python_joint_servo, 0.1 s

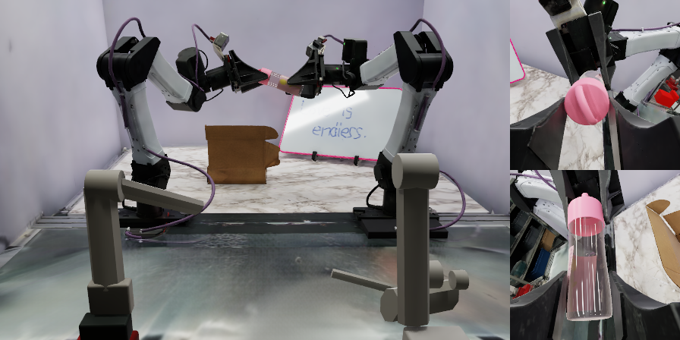R joints 17 72 47 29 -74 44, 219 -59 314, -4 100 3, 76 5 -64, 42. L joints -28 74 37 67 51 -46, 226 24 334, 13 -94 30, -93 -1 37, 42. Camera -1078 50 461, 96 -1 -29, -1 -100 0
right.servo_j([0.303, 1.249, 0.826, 0.508, -1.299, 0.768])
right.gripper.move(0.042)
left.servo_j([-0.497, 1.286, 0.638, 1.163, 0.886, -0.809])
left.gripper.move(0.042)

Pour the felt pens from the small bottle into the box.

right.servo_j([0.306, 1.248, 0.842, 0.498, -1.214, 0.885])
right.gripper.move(0.000)
left.servo_j([-0.511, 1.312, 0.623, 1.203, 0.911, -0.695])
left.gripper.move(0.000)
